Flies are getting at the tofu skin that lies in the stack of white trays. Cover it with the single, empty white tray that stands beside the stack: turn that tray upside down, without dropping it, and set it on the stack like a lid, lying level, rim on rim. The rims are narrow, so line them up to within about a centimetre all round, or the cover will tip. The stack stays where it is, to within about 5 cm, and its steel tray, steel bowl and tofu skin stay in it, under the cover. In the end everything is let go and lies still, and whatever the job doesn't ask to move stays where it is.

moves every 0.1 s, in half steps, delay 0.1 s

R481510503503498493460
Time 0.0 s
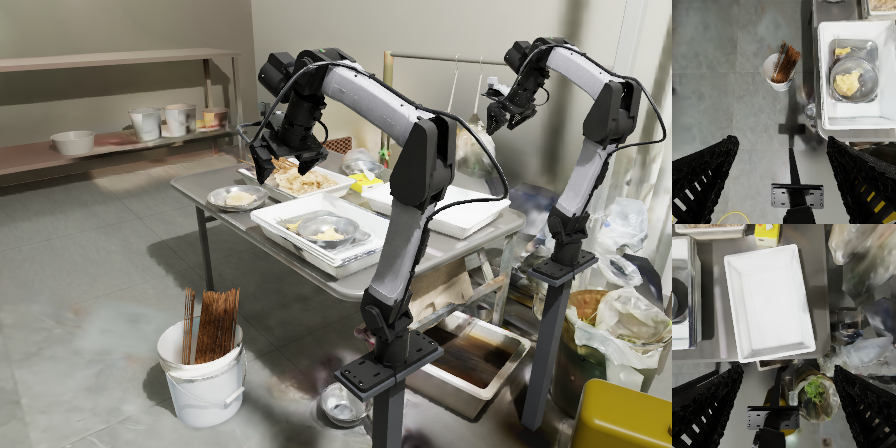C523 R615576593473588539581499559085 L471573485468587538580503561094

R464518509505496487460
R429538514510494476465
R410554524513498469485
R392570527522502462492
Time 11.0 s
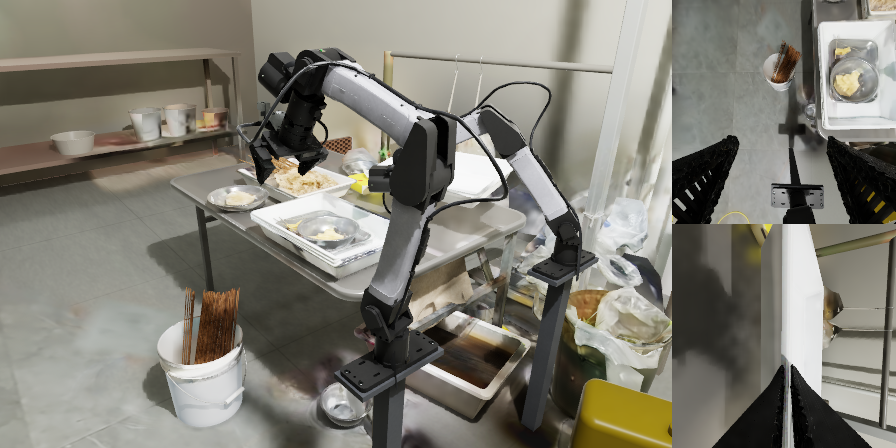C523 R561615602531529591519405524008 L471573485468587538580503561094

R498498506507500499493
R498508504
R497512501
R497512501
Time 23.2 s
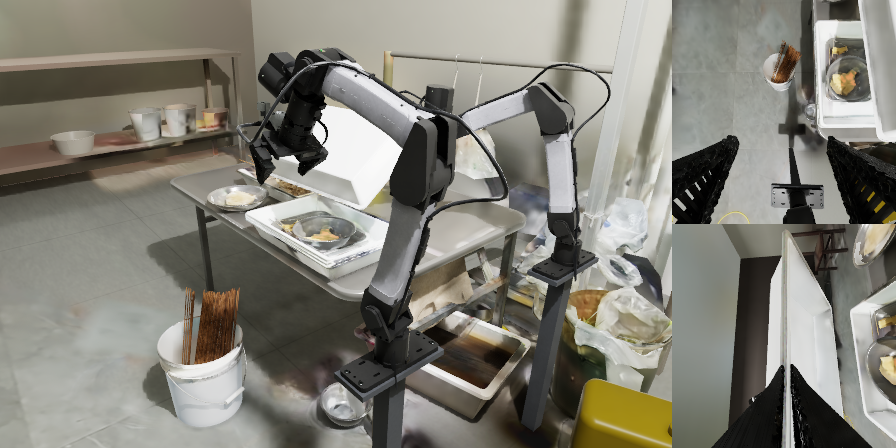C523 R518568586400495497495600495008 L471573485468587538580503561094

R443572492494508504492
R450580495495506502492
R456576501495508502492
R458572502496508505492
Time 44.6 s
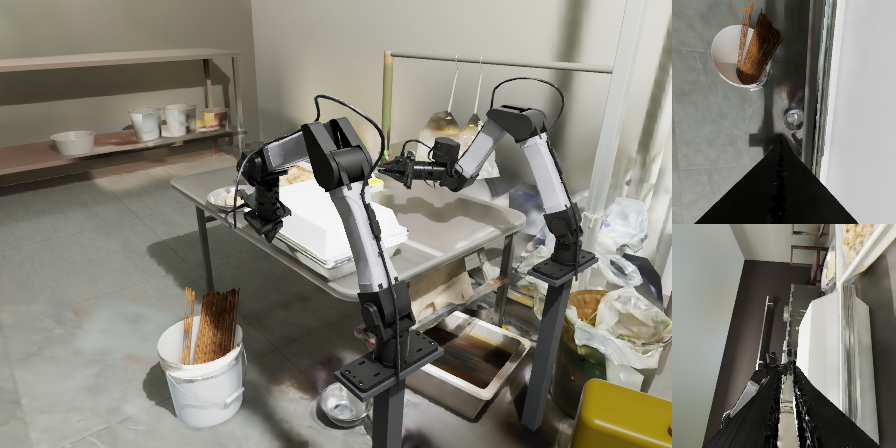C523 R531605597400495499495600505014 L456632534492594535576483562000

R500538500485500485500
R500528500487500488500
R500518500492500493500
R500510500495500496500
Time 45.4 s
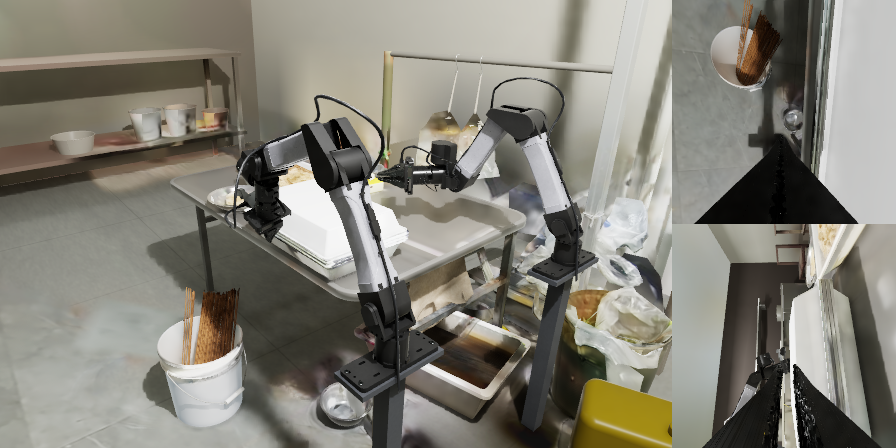C523 R531610597400502499502600498014 L456632535492593535576483562000

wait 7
L508500506493502495500
L518498514489504491500
L529498514484504487500
L542504502479504483500
L545510490477502482500
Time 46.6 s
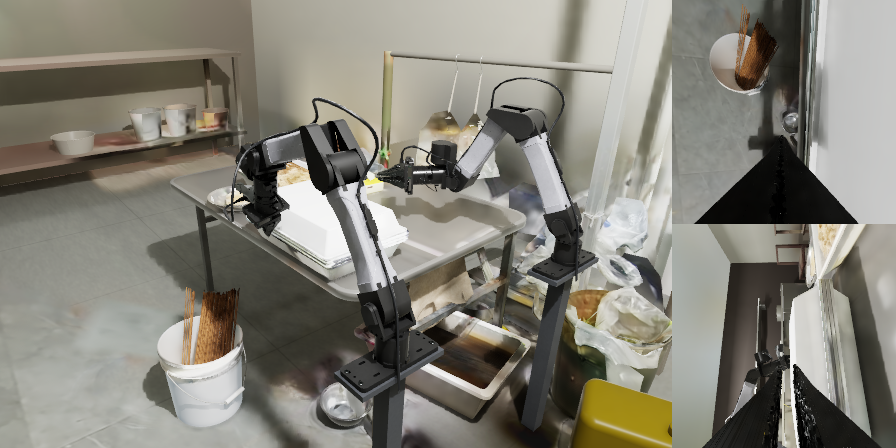C523 R531610597400502499502600498014 L456630540494594534577483561000

L541514484478500485500
L540514482482500486500
L535512482483500489500
L531510487487498490500
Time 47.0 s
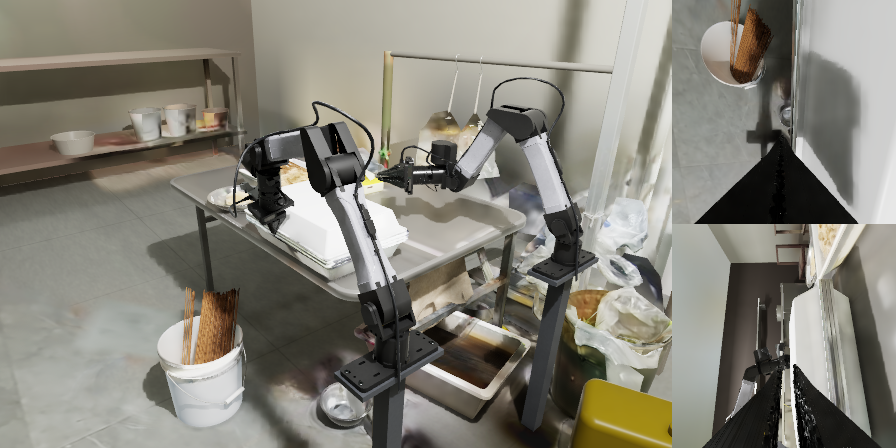C523 R531610597400502499502600498014 L460630541498595530577483561000

L528510490488498493500
L525510486490498494500
L519510484490498494500
L519510484490500494500
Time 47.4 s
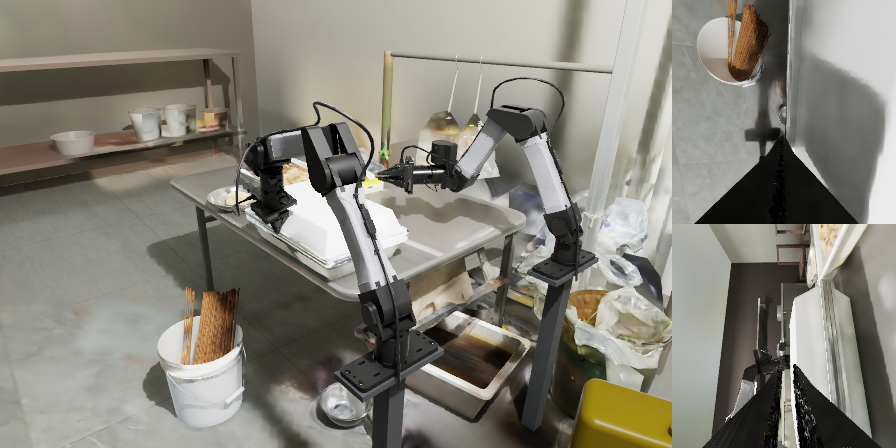C523 R531609597400501499501600499014 L460630542498596530577482562000

L519510484490500494500
L519510484490500494500
L519510484490500494500
L516510487491500496500
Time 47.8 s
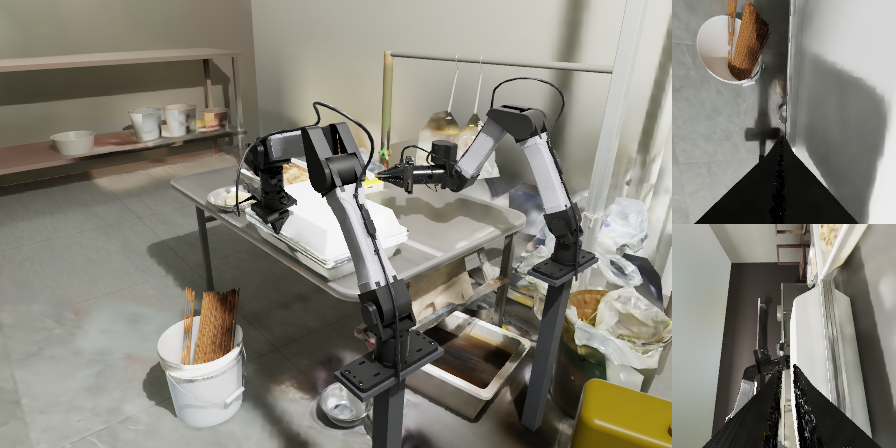C523 R531609597400501499501600499014 L461630541499596528576483562000

L513508490493500497500
L509504493
L506502496
hold
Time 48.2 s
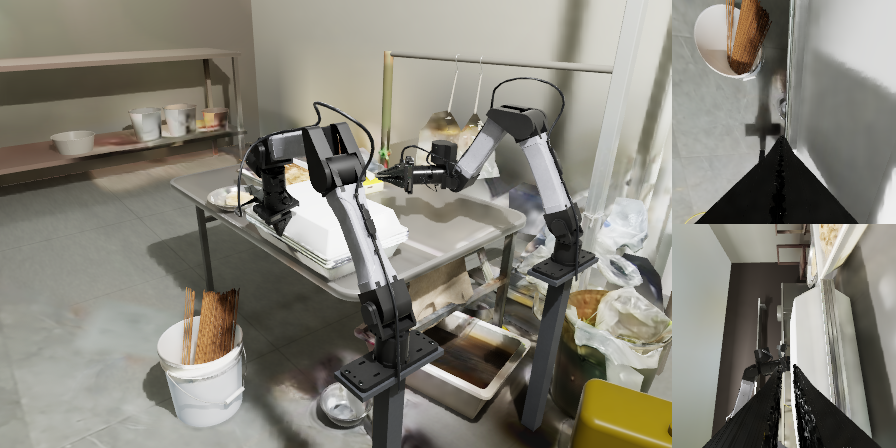C523 R531609597400501499501600499014 L463631540500597525576483563000

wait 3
L501500503
L502500505
L502500505
L504500506
L494496498
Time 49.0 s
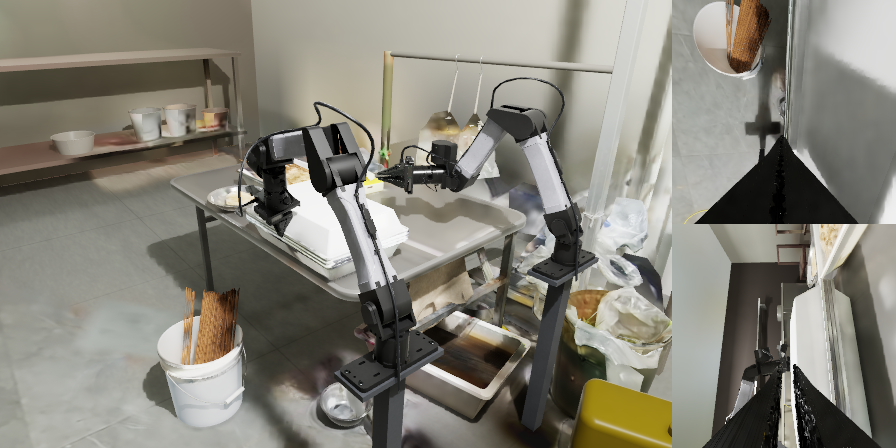C523 R531609597400501499501600499014 L463631540500597525576484563000

L484494491
L467478476
L447464461
L434438451
L423424440
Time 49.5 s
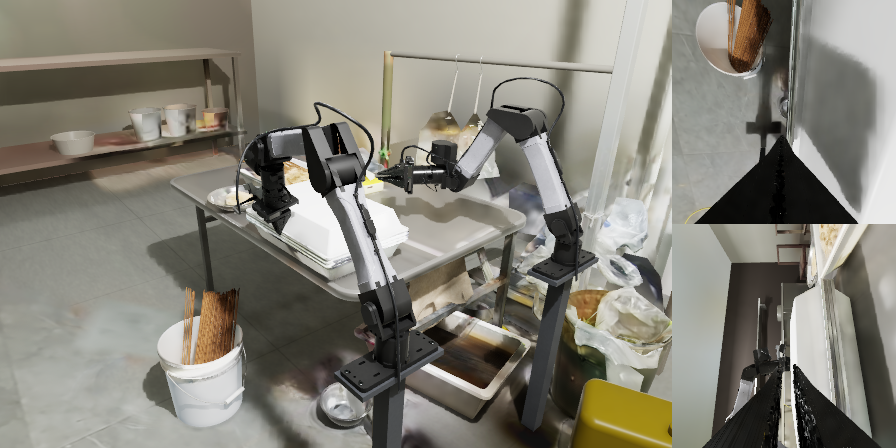C523 R531609597400501499501600499014 L457625537499597525575484564000

L448444453
L479474467499508497500
L500502478496508494500
L505506487498508495500
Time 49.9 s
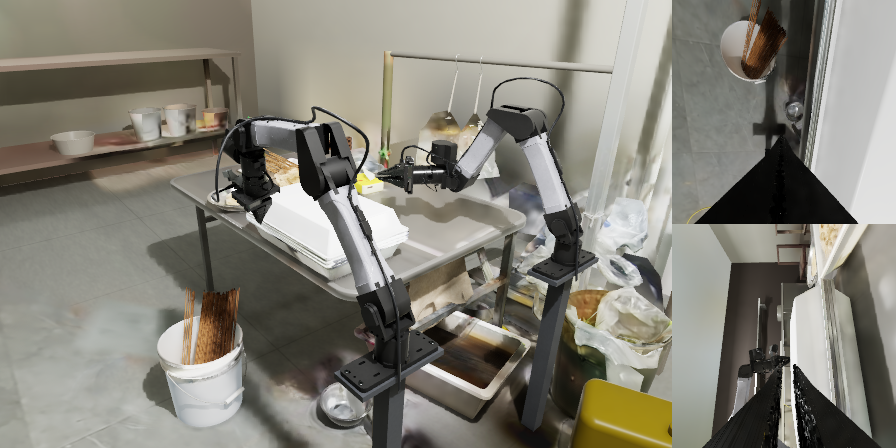C523 R531609597400501499501600499014 L452619532499597525575484564000

L499504491499506497500
L496502494
L495502496
hold
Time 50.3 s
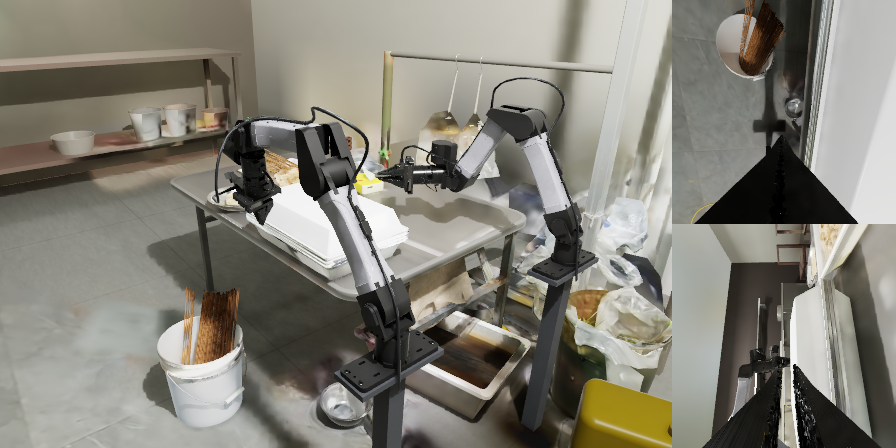C523 R531609597400501499501600499014 L453619532501597525576483562000

hold
hold
hold
hold
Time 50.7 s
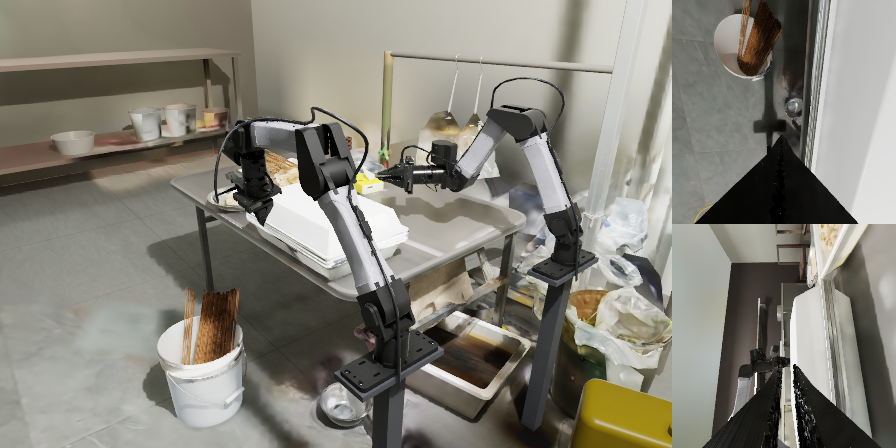C523 R531609597400501499501600499014 L453620532501597525577483561000

R505490504500500500540 L496474488502498501540
R510480506500500500540 L495448476502498501540
R518470509498500499540 L495422465502498501540
R521470511497500497540 L496408462502500501540
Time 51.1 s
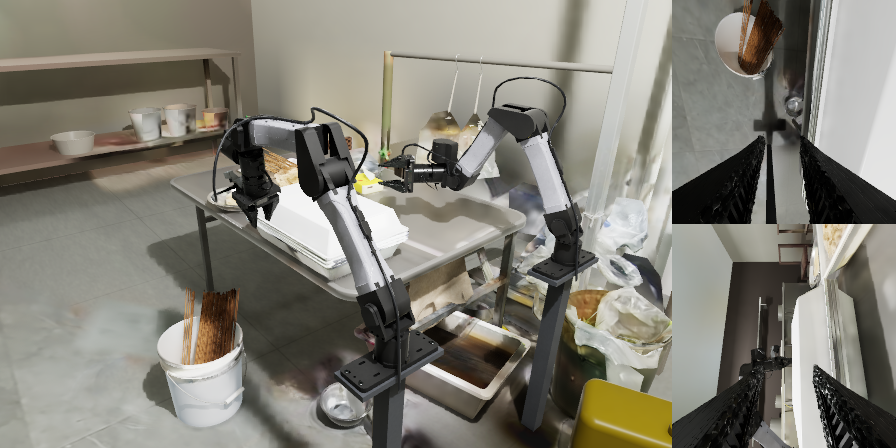C523 R533604598400499499499600501072 L451613529500597526576483562057

R520482510495500496531 L504414458500500500540
R515498506492500493512 L511436463497502497527
R511510505490500492500 L514454465495502496512
R509512504490500492500 L512464470495502496500
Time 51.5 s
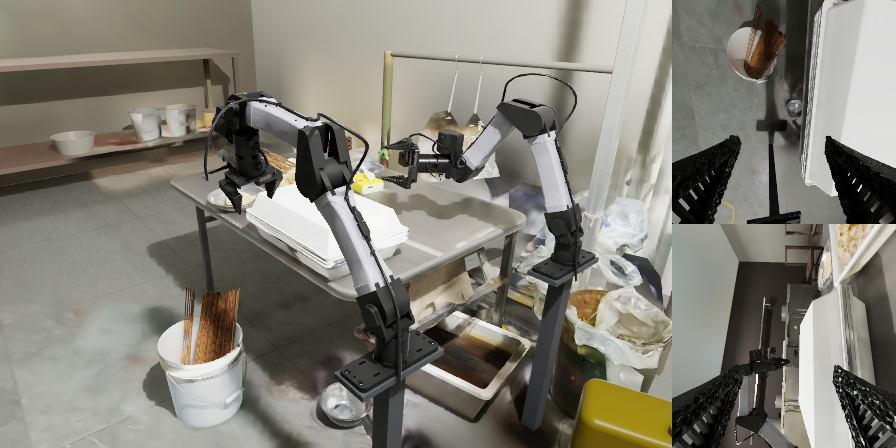C523 R535600599400498499498600502093 L450602525499596528577483562093

R508510506490500492500 L511472474495500496500
R508508506492500493500 L507476479495500496500
R507508505492500493500 L508482480495500496500
R507510505492500493500 L511484479494500493500
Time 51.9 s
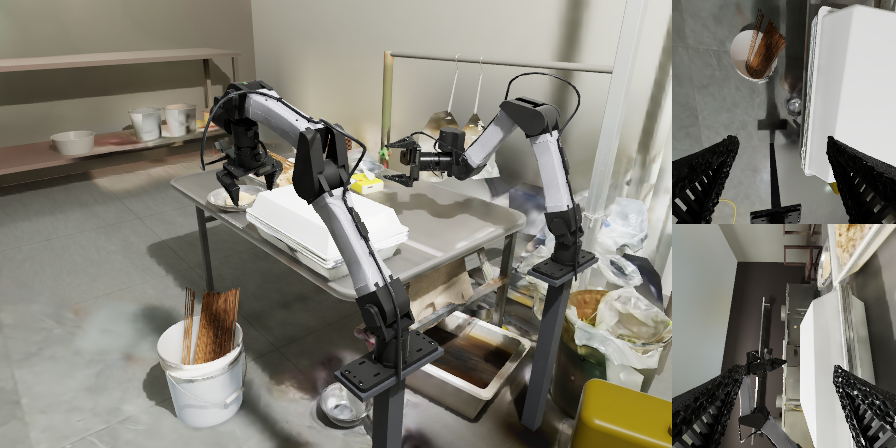C523 R536598599400498499498600502093 L450598524498596528577484562093

R504510506492500493500 L514486476497500497500
R504512506492500493500 L515486478
R502514505494500493500 L517486481
R500512504493502495500 L516486483
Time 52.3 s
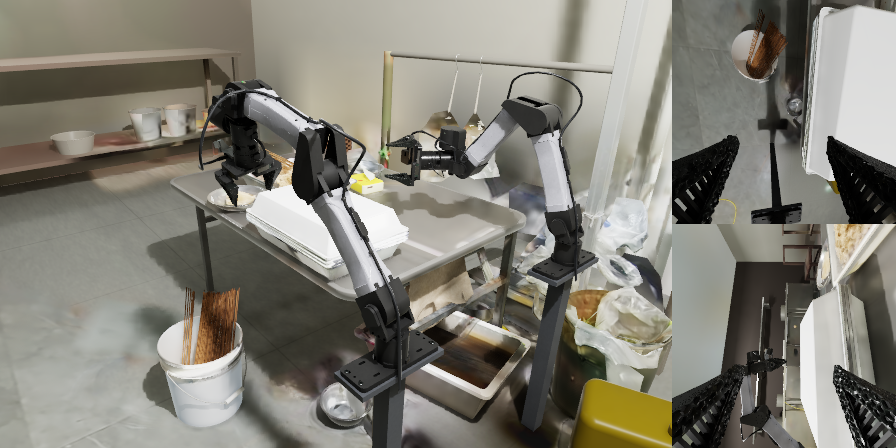C523 R536598599400499498499600501093 L449598523498596528577483562093

R500512504495502496500 L516486483
R500512504495502496500 L516486483
R500512504495502496500 L516486483
R500510504 L516488483
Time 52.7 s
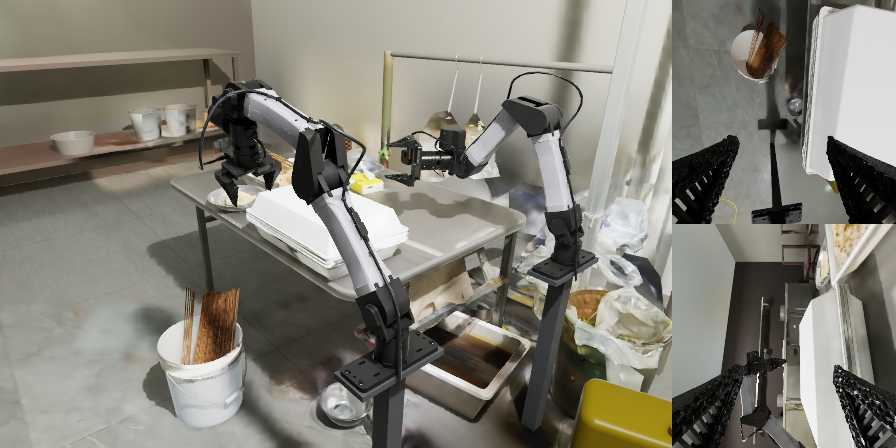C523 R537599599400500498500600499093 L450598523499596528577483562093

R500506504 L516486483
R500504504 L514484486
L511486489
L510494491
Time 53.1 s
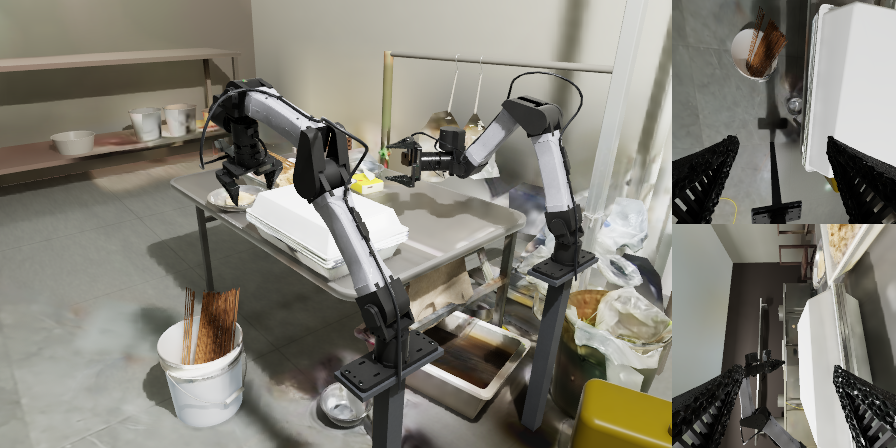C523 R537600600400501498501600498093 L450596522498596529577483561093

L507502492495500496500
L507506492496500494500
L507506492496500494500
L507506492496500494500
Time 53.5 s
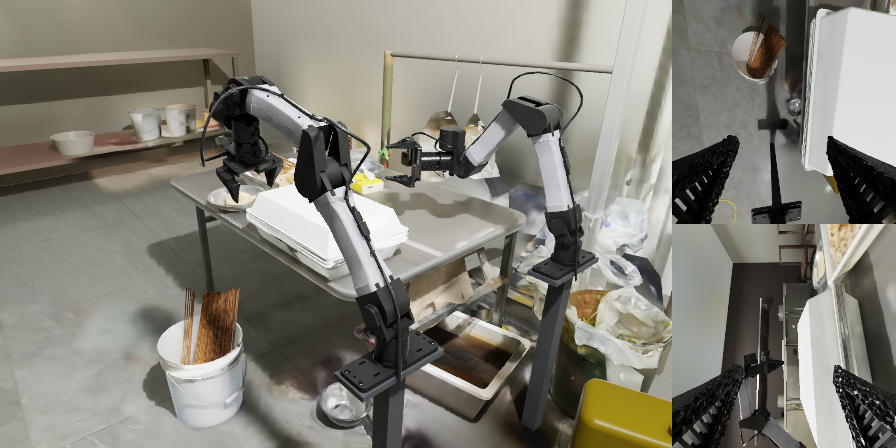C523 R537600600400501498501600498093 L451596522498596529577483561093

L507506492493500495500
L507506492493500495500
L507508492493500495500
L510512491492500493500
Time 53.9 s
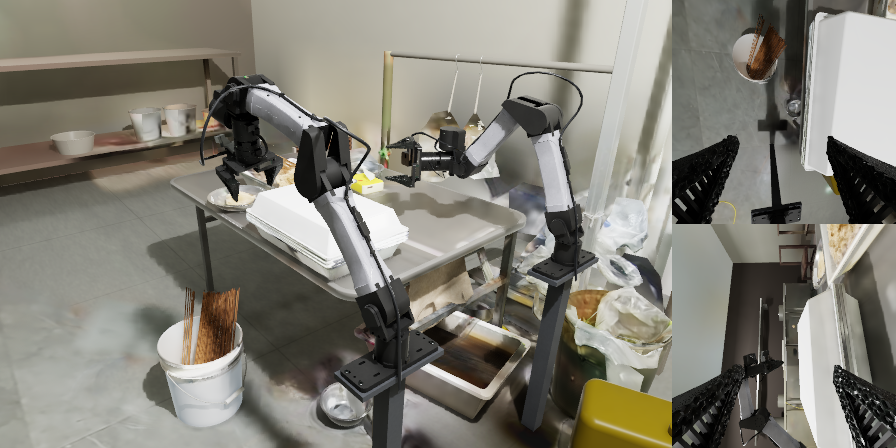C523 R537600600400501498501600498093 L450594522497595530577483561093

L511514489492500493500
L511516489492500493500
L511516489492500493500
L511516489492500493500
L511514489492500493500
L511514489492500493500
L511514489492500493500
L511510489494500493500
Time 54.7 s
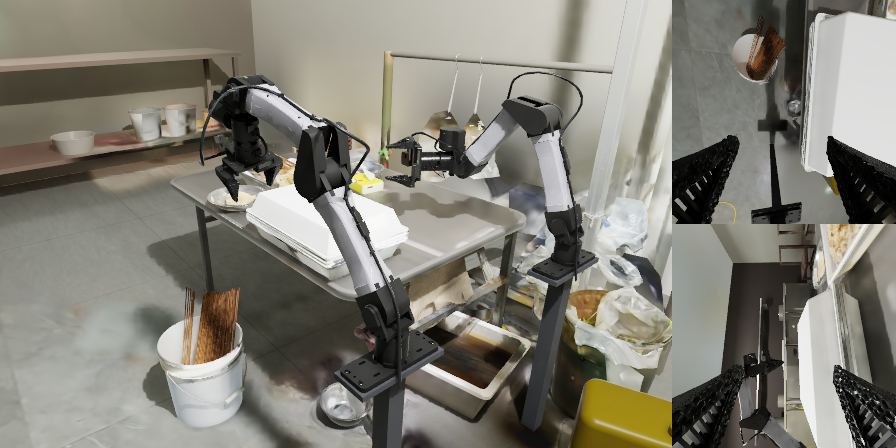C523 R537600600400501498501600498093 L450596522497595530577483561093

L512504487493500495500
L512504487493500495500
L512504487493500495500
L512504487493500495500
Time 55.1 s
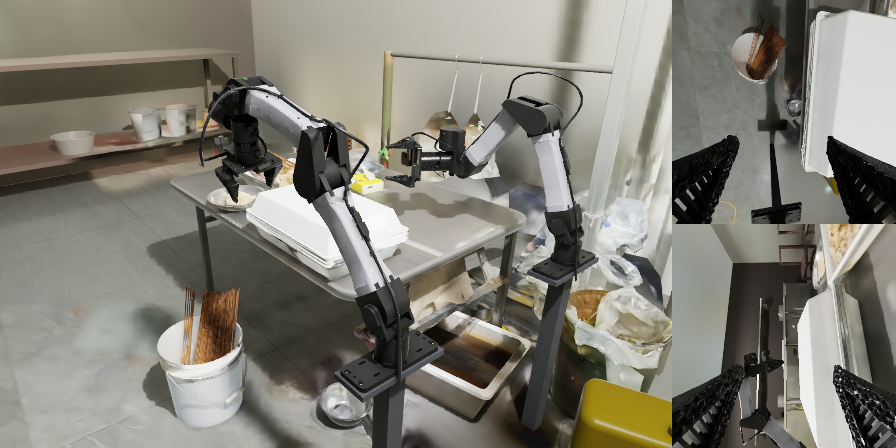C523 R537600600400501498501600498093 L450596523497595530577483561093

L512504487493500495500
L512504487493500495500
L512504487493500495500
L512504487493500495500
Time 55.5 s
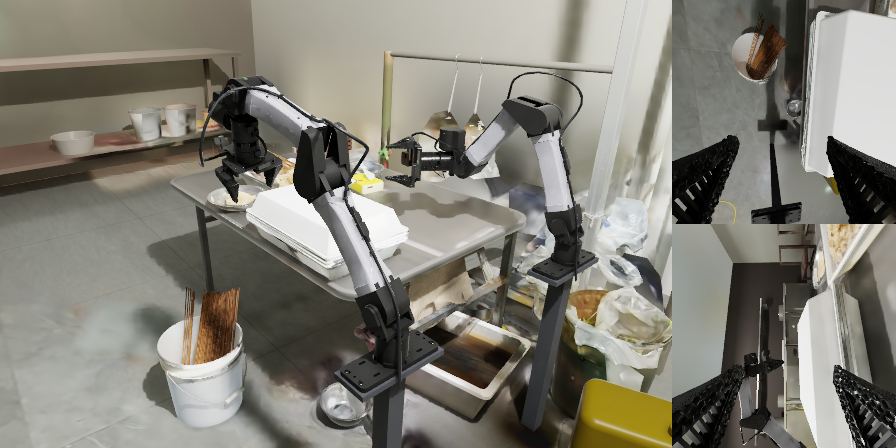C523 R537600600400501498501600498093 L450596523497595530577483561093

L512504487493500495500
L512504487493500495500
L512504487493500495500
L512504487493500495500
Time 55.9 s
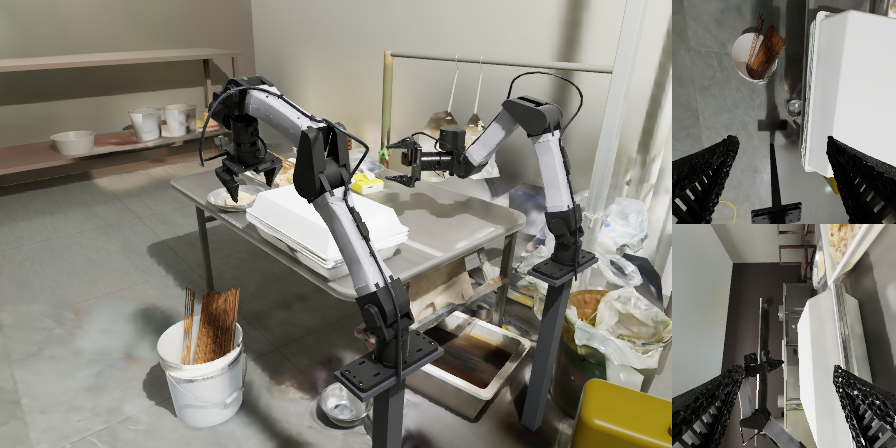C523 R537600600400501498501600498093 L450596523497595530577483561093

L512504487493500495500
done
